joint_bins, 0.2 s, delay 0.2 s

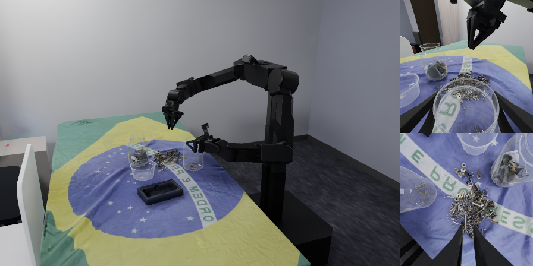R joints -68 24 74 -86 -70 -11 71, 527 -31 180, 26 30 -92, 73 -68 -2, 14. L joints 16 -25 -9 86 37 -53 -18, 456 126 150, 50 -86 -8, -87 -50 1, 73. Camera 985 1688 796, -32 -88 -34, -94 34 0

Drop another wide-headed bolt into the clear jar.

130 125 135 157 128 146 126 39 128 128 128 128 128 128 128 169
